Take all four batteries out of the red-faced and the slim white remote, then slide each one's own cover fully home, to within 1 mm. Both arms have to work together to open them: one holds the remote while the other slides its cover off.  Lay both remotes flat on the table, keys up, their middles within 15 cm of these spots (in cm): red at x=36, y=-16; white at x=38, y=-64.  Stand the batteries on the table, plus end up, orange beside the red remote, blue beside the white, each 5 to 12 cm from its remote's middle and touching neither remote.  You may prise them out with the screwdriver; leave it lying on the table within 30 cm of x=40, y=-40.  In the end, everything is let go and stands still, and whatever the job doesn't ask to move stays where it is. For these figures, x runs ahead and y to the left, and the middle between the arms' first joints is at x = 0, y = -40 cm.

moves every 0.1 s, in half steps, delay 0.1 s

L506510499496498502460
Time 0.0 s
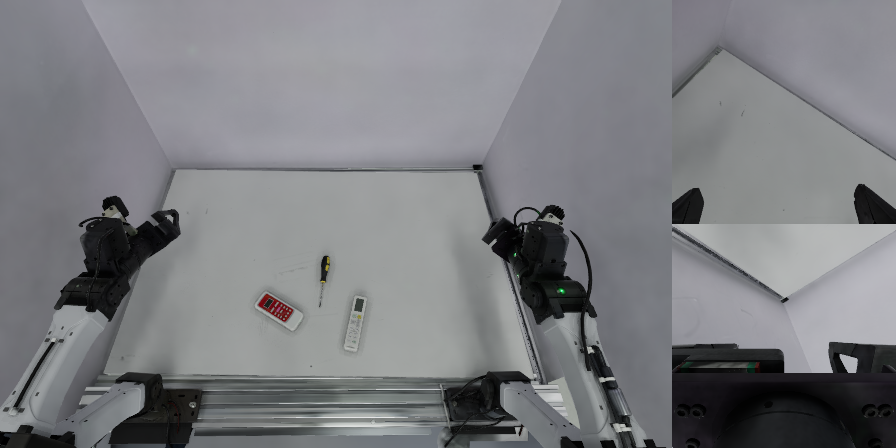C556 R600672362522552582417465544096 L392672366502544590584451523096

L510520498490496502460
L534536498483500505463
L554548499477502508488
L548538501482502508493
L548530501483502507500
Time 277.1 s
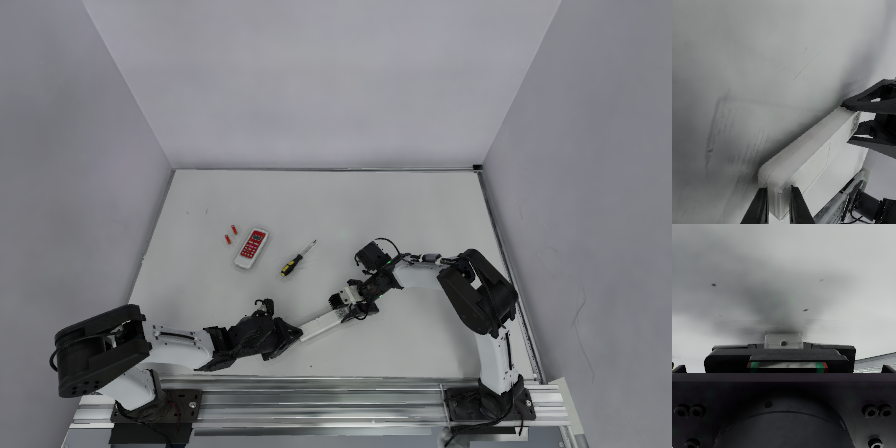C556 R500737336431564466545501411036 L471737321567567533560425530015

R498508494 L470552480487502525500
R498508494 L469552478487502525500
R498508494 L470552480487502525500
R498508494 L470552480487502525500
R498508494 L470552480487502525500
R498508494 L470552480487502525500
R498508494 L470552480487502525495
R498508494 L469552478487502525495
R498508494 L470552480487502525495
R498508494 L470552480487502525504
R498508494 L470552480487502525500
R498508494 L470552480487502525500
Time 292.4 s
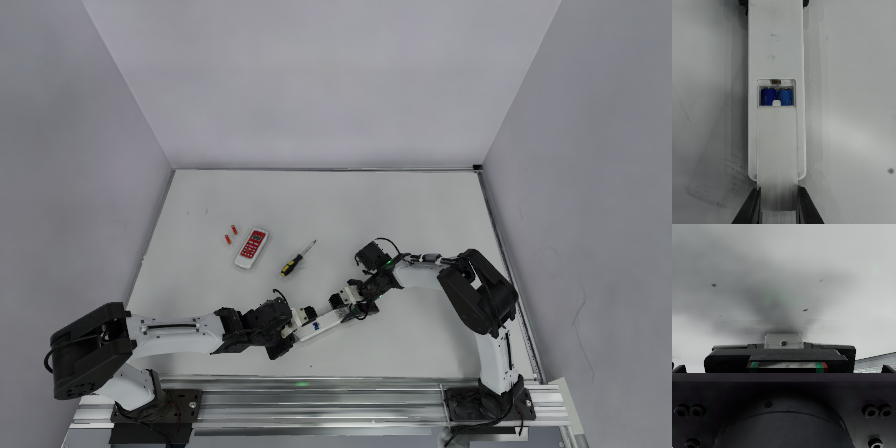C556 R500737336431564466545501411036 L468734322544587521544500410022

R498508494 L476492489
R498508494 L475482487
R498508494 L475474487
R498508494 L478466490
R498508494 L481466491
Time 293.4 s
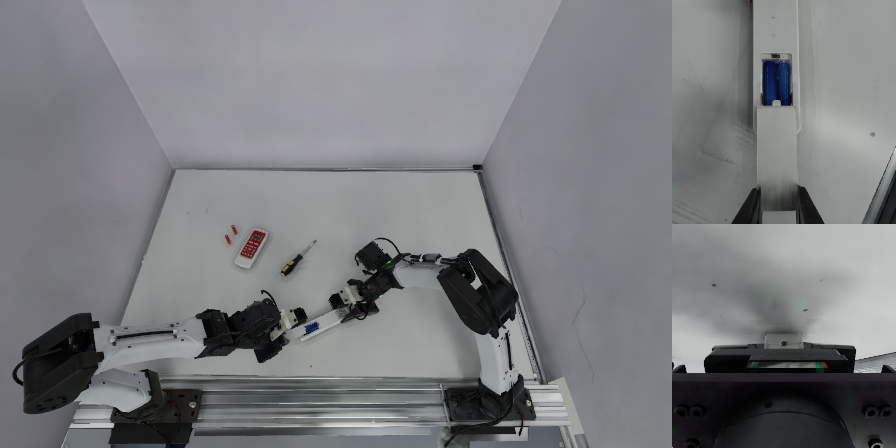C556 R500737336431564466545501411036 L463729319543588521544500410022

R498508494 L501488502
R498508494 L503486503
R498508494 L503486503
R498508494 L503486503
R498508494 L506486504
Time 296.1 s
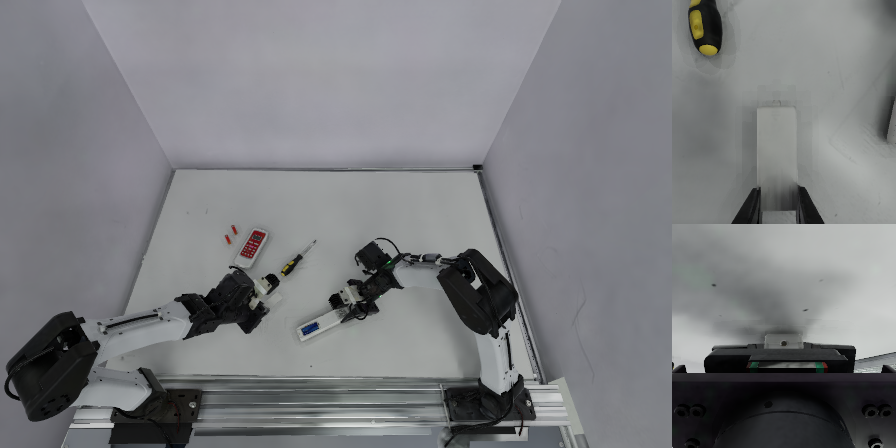C556 R500737336431564466545501411036 L447731338538585536569500427022

R498508494 L488548492495496504500
R498508494 L488544492497496503500
R498508494 L487540490497496503500
R498508494 L487534490
R498508494 L488530492
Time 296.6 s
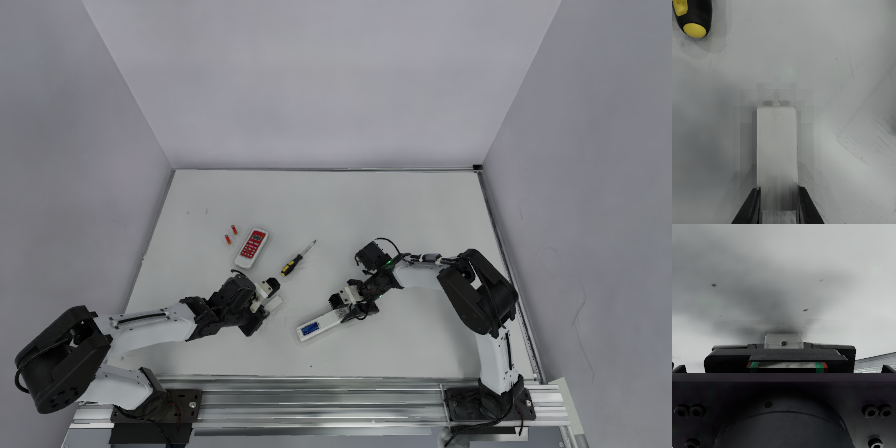C556 R500737336431564466545501411036 L446734338537586535569500427022

R498508494 L487528490495496504514
R498508494 L483528486493496505514
R498508494 L480516483492496508511
R498508494 L477502482491496508500
R498508494 L480482484494496507500
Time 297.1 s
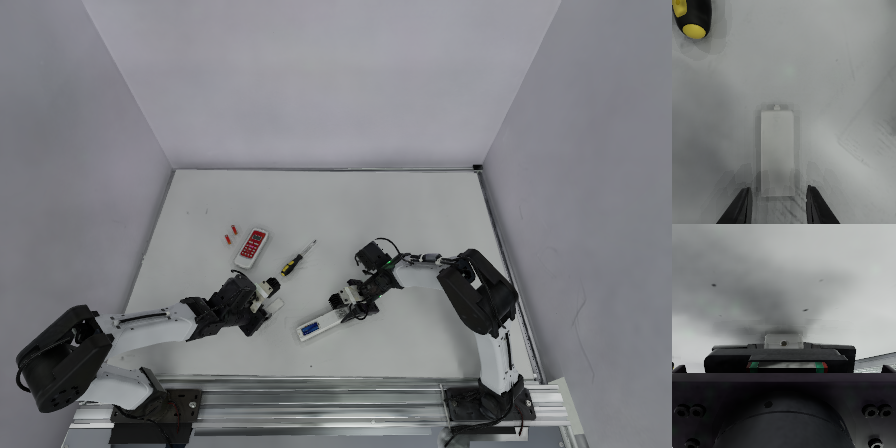C556 R500737336431564466545501411036 L446735337536587534569500427035

R498508494 L491460493497496503500
R498508494 L498456501
R498508494 L499466503500496500500
R498508494 L491490495
R498508494 L488506492495496504500
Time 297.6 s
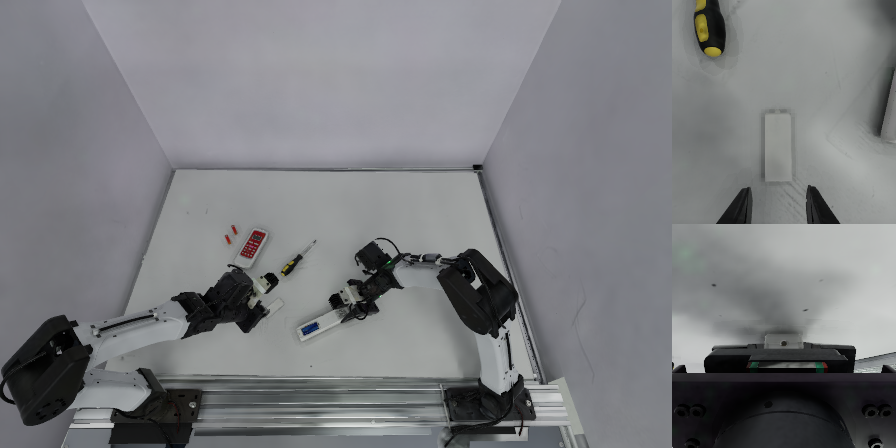C556 R500737336431564466545501411036 L446727338537586535569500427035

R498508494 L491508493495496504500
R498508494 L492506497
R498508494 L495506498
R498508494 L496504500
R498508494 L496502500
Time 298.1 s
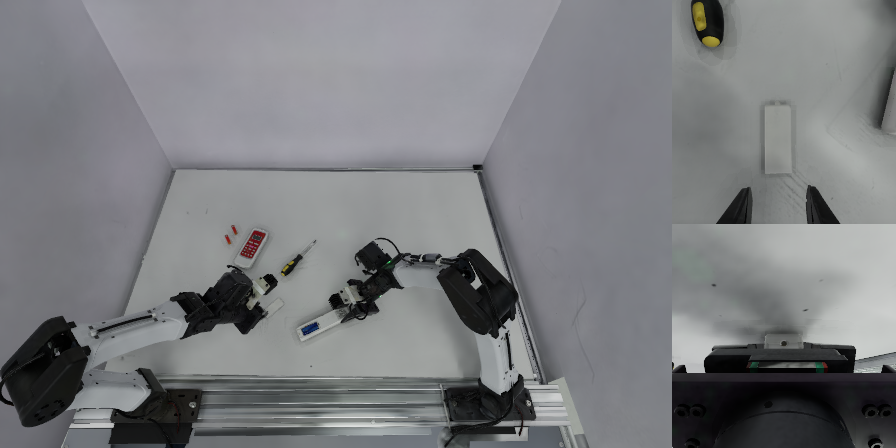C556 R500737336431564466545501411036 L445727337536587534569500427035

R498508494
R498508494 L510492519508498492510
R498508494 L525480537517498484510
R498508494 L537466562527496476506
R498508494 L545458581535496470500
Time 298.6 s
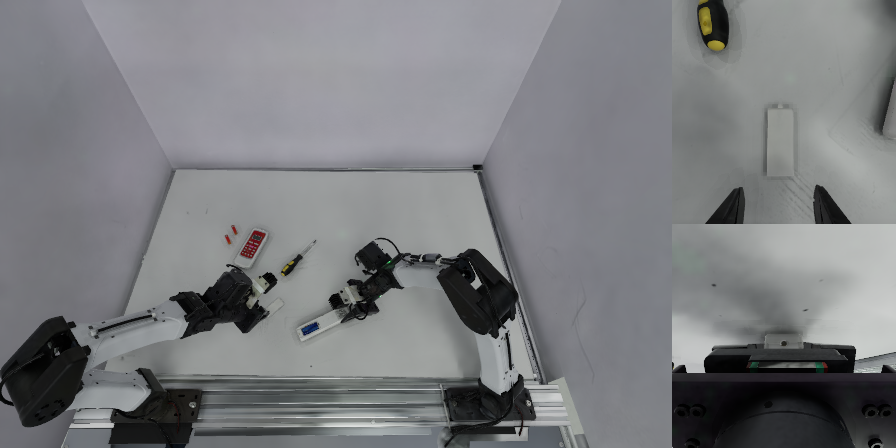C556 R500737336431564466545501411036 L447726339539584538570500429045

R498508494 L536470563527498476500
R498508494 L535472572528496475500
R498508494 L533472573530496474500
R498508494 L529478564526496478500
R498508494 L525484563524496481500
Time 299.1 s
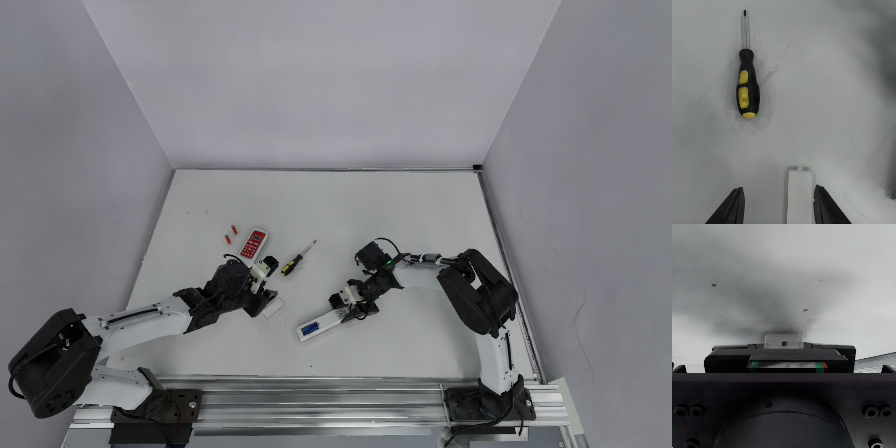C556 R500737336431564466545501411036 L451722352547572552574500433045

R498508494 L522488556523498482500
R498508494 L517492556522496484500
R498508494 L514492542516498487500
R498508494 L514494533513500490500
R498508494 L512498528511500491500
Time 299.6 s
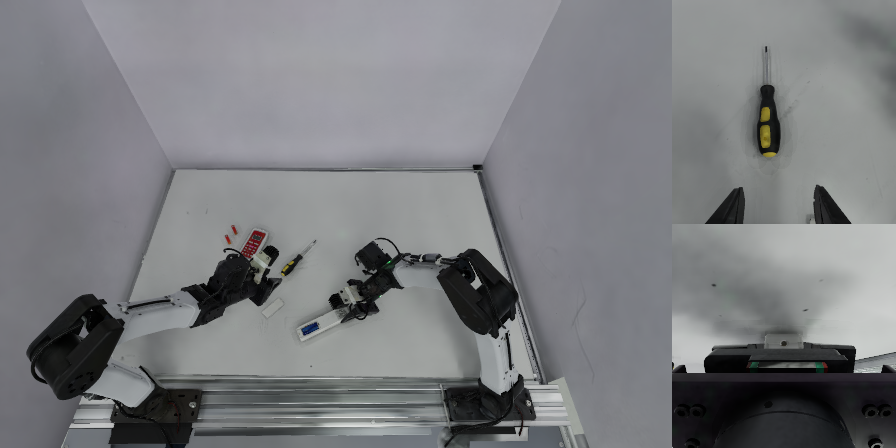C556 R500737336431564466545501411036 L452722359549565559576501436045

R498508494 L511504526508500494500
R498508494 L510506524508500494500
R498508494 L509502522508500494500
R498508494 L511496526509500492500
R498508494 L512494528509500492500
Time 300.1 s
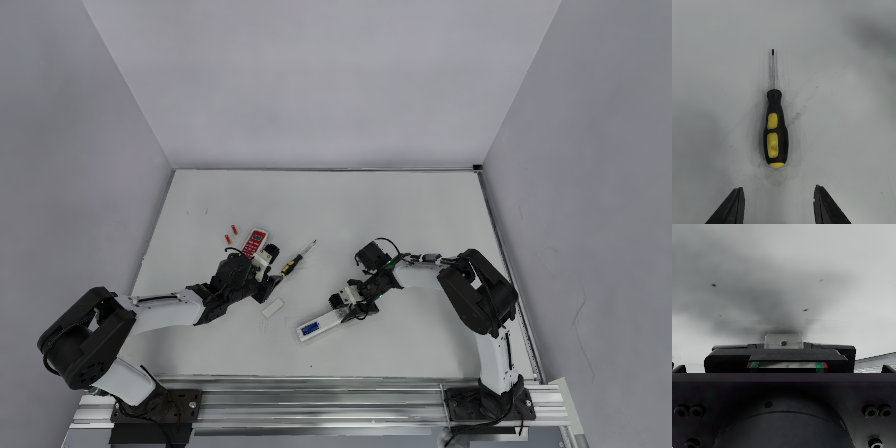C556 R500737336431564466545501411036 L452724362548564560577501437045

R498508494 L513492525509500492500
R498508494 L512490519510502493500
R498508494 L512488512508502494500
R498508494 L511490511507502495500
R498508494 L510492509507502495500
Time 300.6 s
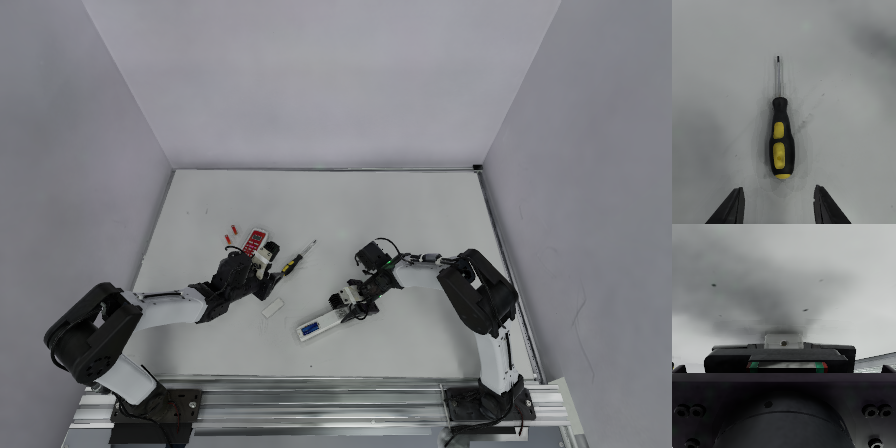C556 R500737336431564466545501411036 L453725364549562561578501438045

R498508494 L508492509507502495500
R498508494 L508494508505502496500
R498508494 L506496504
R498508494 L503498501
R498508494
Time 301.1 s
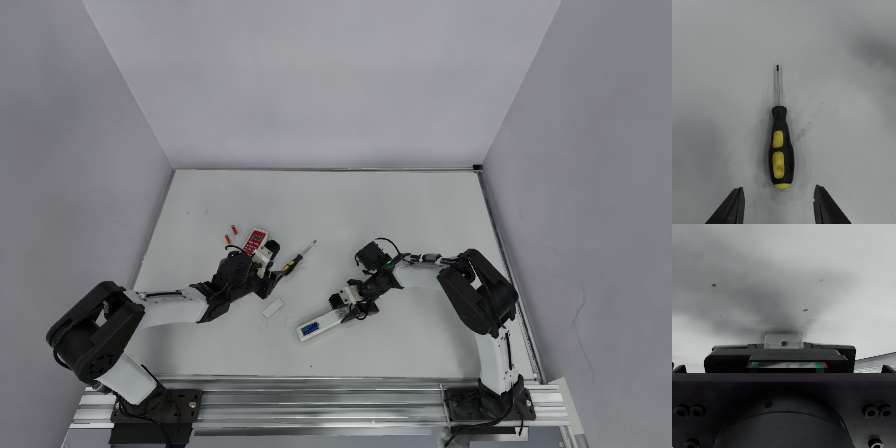C556 R500737336431564466545501411036 L454724365550559563578500437045

R498508494
R498508494
R498508494
R498508494 L503498507504500498495
R498508494 L509494516507498495495
R498508494 L519500529510496493500
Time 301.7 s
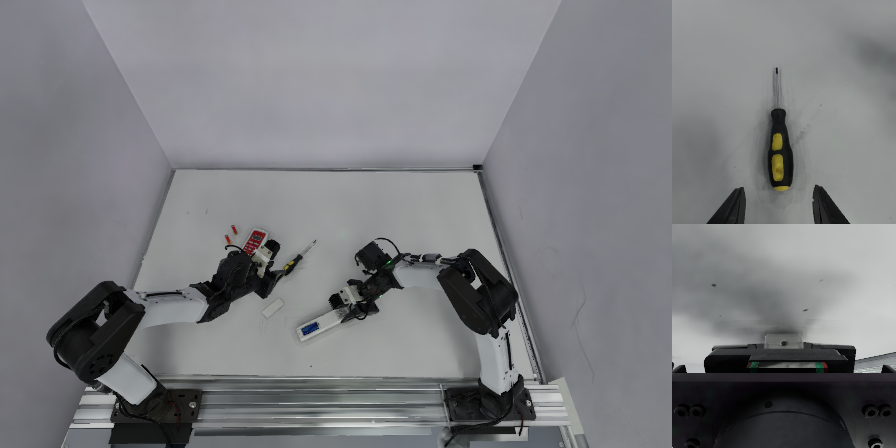C556 R500737336431564466545501411036 L454724366551558563578500437041

R498508494 L528504540511494491500
R498508494 L531518543510494493500
R498508494 L533528540507494495500
R498508494 L523520529505494496500
R498508494 L516520522504494498500
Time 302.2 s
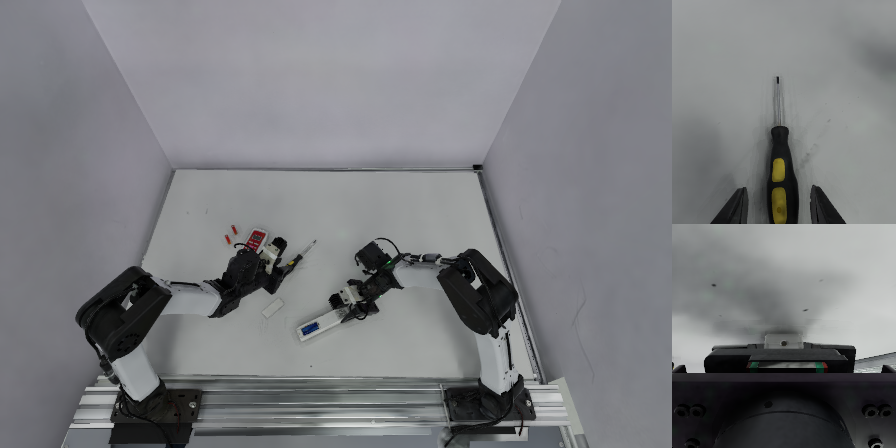C556 R500737336431564466545501411036 L459730372552556565578500437040

R498508494 L512516512502494499500
R498508494 L511516511
R498508494 L508522503498494501500
R498508494 L504520500499496503500
R498508494 L504516498499496503500
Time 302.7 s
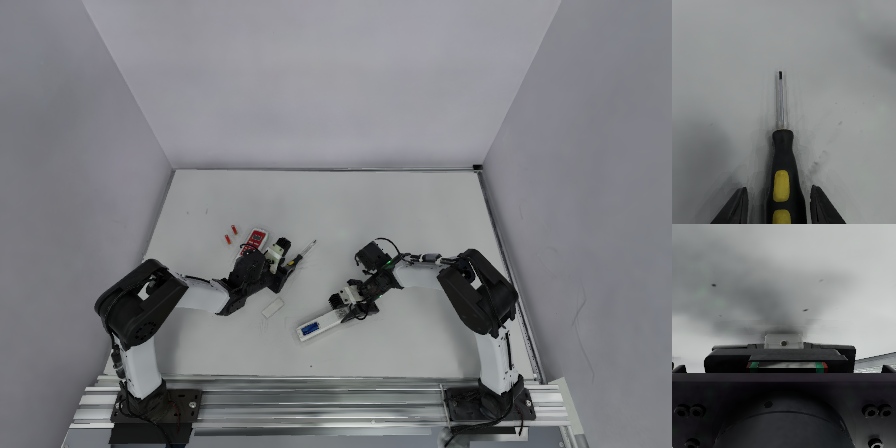C556 R500737336431564466545501411036 L460734374551557565579500438040

R498508494 L504510498
R498508494 L503510497499496503500
R498508494 L503512497
R498508494 L503512497497496503500
R498508494 L501514497
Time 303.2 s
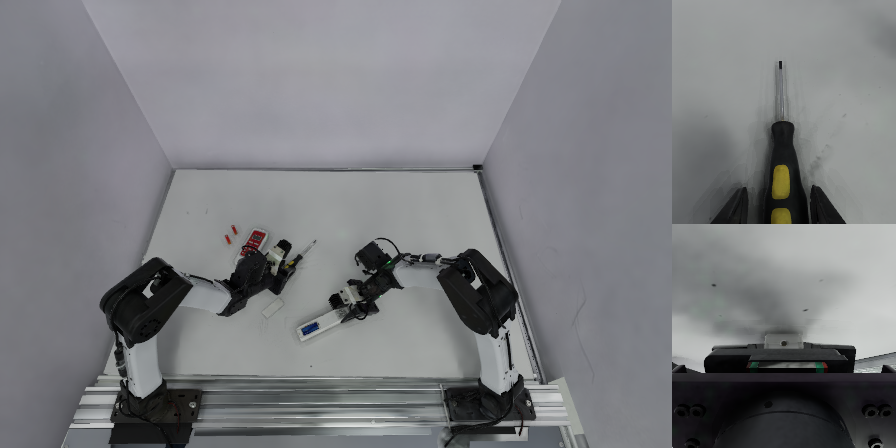C556 R500737336431564466545501411036 L460737373550559564579500438040

R498508494 L501510497
R498508494 L502508495
R498508494 L502508495
R498508494 L500504496
R498508494 L500504496
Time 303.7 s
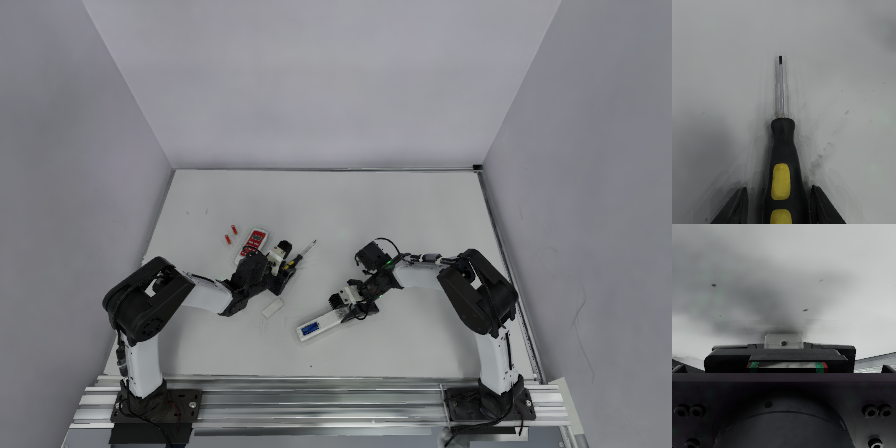C556 R500737336431564466545501411036 L460738373550559564579500438040

R498508494 L501504497
R498508494 L501504497
R498508494 L501504497
R498508494
R498508494
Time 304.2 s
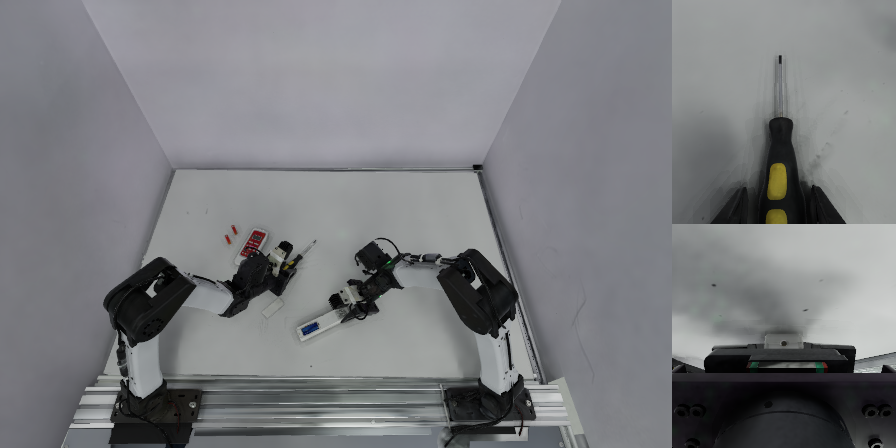C556 R500737336431564466545501411036 L460738373548559565580501440040

R498508494
R498508494
R498508494
R498508494
R498508494
R498508494
R498508494
R498508494
R498508494
R498508494
R498508494
R498508494
R498508494
R498508494
R498508494
R498508494
R498508494 L497502499498502501460
R498508494 L499502498498502501460
R498508494 L497502499498502501476
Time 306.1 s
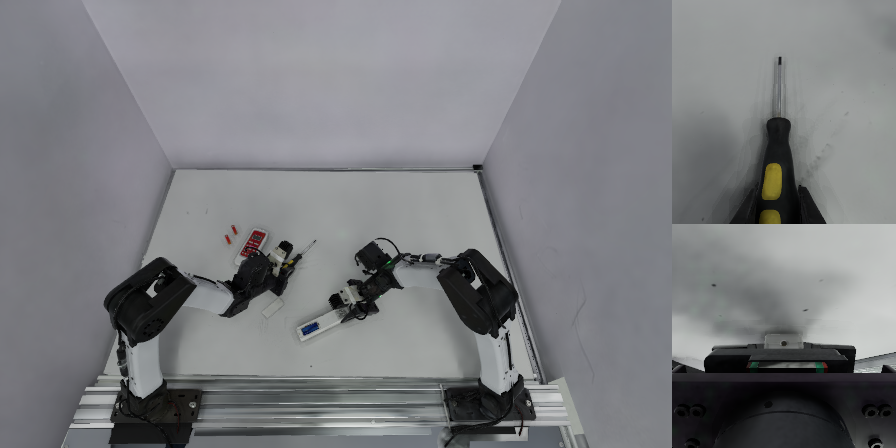C556 R500737336431564466545501411036 L460738373548559565580501440024

R498508494 L499502498500500500477
R498508494 L497502499500500500477
R498508494
R498508494
R498508494
R498508494
R498508494
R498508494
R498508494
R498508494
R498508494
R499504494498498496490 L499498498
R502500490498498494490 L500494500
R504488490497498493490 L500486500502500499490
R506474489494498492490 L501476502506500498490
R503458492495502493490 L503468501506502499490
R501442497498504496490 L502460499507504501490
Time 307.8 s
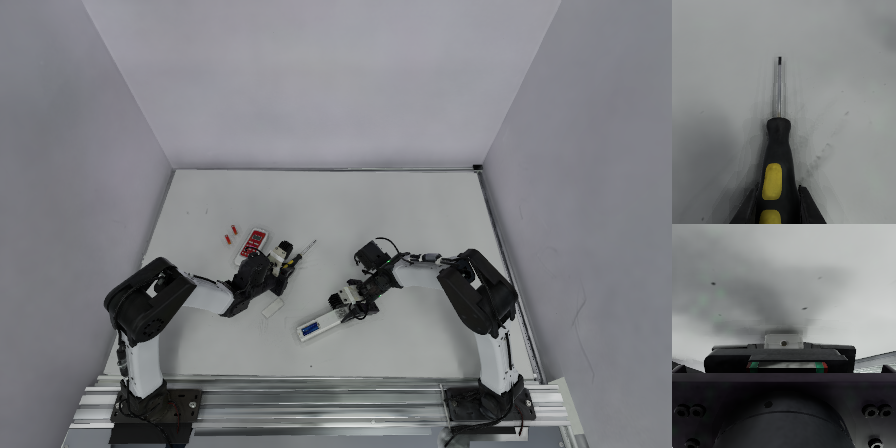C556 R500737336433565465545498411036 L460738373548559565580501440024

R495432504503508501490 L497456493507510512490
R489422509507514506490 L495454487509516520490
R487424505508520509490 L495450478509524531490
R486426497508524514490 L495452474509530537490
R485430489507526517490 L497450468509534542490
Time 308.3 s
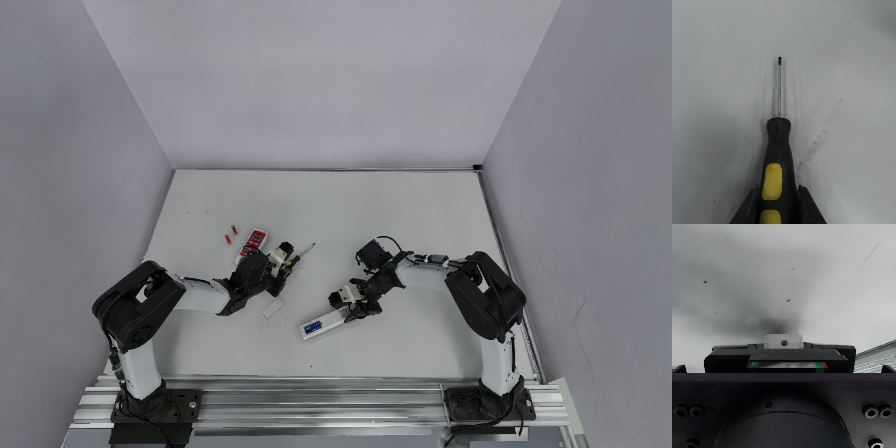C556 R504735334436571470537494407036 L458735370545565561574510434024

R479432492509526520490 L502444469510538544490
R475434498509528522490 L505438470511538545490
R472434501509530522490 L503436471513538545490
R469434504510532524490 L499434472513538547490
R466432508512534523490 L495432474513536547490
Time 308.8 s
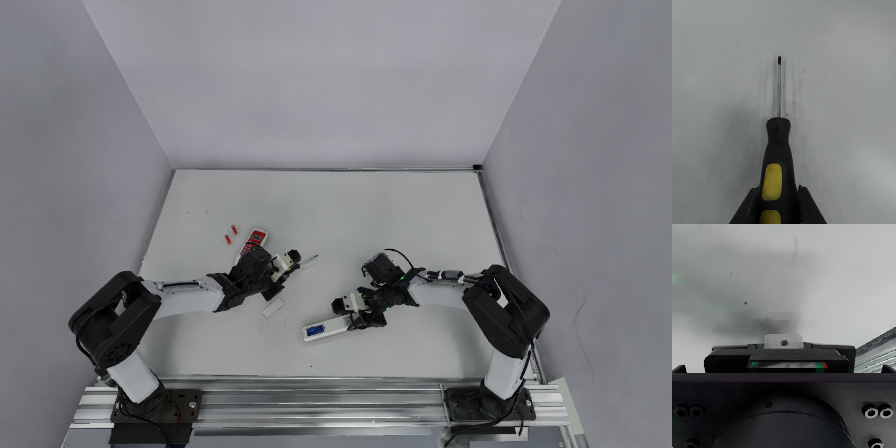C556 R506734329434572481520493402036 L458729364540575553553527420024

R466430512512536523490 L493430475513536547490
R464430518512538523490 L493428475515536546490
R466430521512542523490 L492430475515536546490
R466428521513544525490 L490430476515534546490
R469428520514546527490 L490428476513534547490
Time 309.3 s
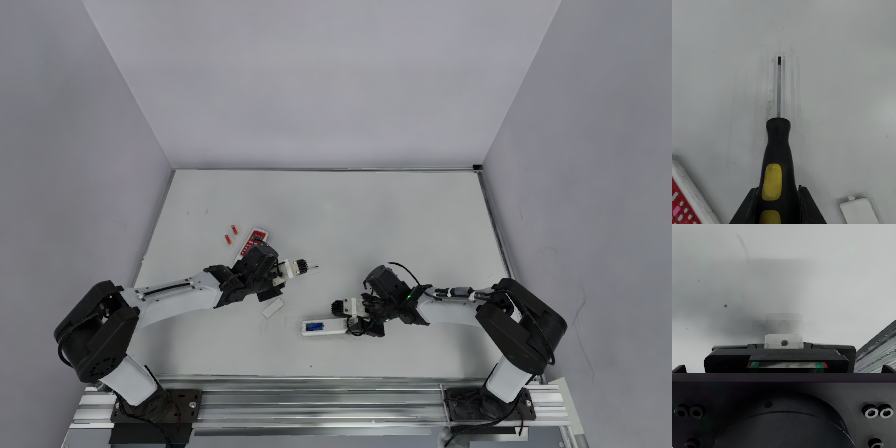C556 R505734328433574498498495400036 L459721359530582548526541413024

R471428519514548527490 L490426476513534547490
R473430514514548529490 L489424474515534546490
R476432510514546529490 L486426473515534546490
R479438502513542529490 L484426472513534547490
R482440499512538528490 L483424475513534547490
